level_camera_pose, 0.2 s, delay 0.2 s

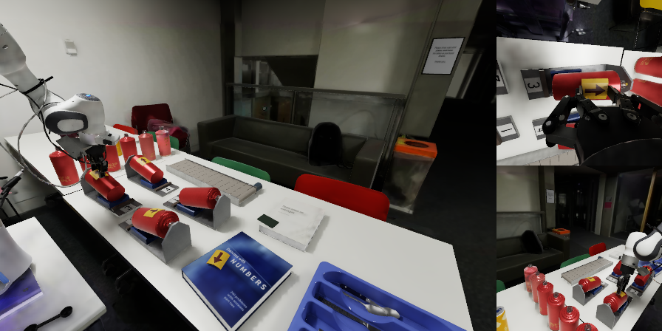R -652 422 821, -26 96 14, -80 -29 52, 56. Camera 570, 1 41 91, 100 -2 0
R337605455474596514420471552056

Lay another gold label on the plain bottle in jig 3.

R337605458475595517419470550016
